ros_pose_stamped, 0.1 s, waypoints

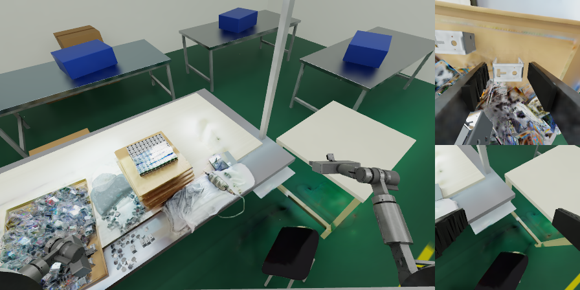R 704 -510 346, 73 0 -68, 1 -100 1, 96. L 351 632 59, 7 4 -100, -78 -62 -8, 45. Base. Camera 62 1 1160, 69 0 -72, -1 -100 -1
right_pose: {position: {x: 0.7045, y: -0.5095, z: 0.3465}, orientation: {x: 0.917, y: 0.004, z: 0.399, w: 0.002}}
right_gripper: {position: 0.0959}
left_pose: {position: {x: 0.3507, y: 0.6319, z: 0.0590}, orientation: {x: -0.899, y: 0.436, z: -0.022, w: 0.035}}
left_gripper: {position: 0.0448}
base: {forward: 0.0000, left: 0.0000, turn_left: 0.000}

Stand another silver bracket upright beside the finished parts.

left_pose: {position: {x: 0.3516, y: 0.6324, z: 0.0503}, orientation: {x: -0.899, y: 0.436, z: -0.022, w: 0.035}}
left_gripper: {position: 0.0453}
